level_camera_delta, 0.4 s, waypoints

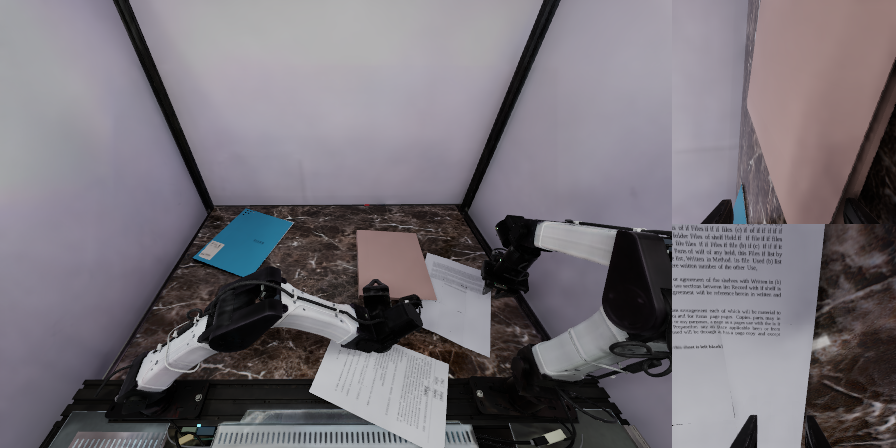R 437 610 407, 0 100 5, 91 2 -42, 27. L 115 621 420, 12 35 93, 15 92 -37, 61. Camera 675, 0 65 76, 100 1 0

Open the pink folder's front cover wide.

R454482541504517499509 L500500500500500500499
